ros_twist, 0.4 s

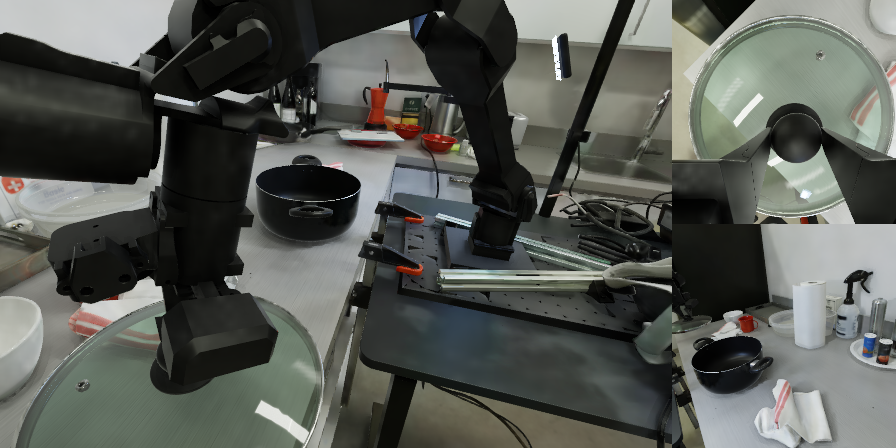R 332 387 138, 16 16 -97, 73 -69 1, 41. Camera 177 557 368, 17 -87 -46, -97 -22 7

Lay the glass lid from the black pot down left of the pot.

twist: {linear: {x: -0.009, y: 0.047, z: -0.100}, angular: {x: 0.02, y: 0.02, z: 0.15}}
gripper: {position: 0.000}
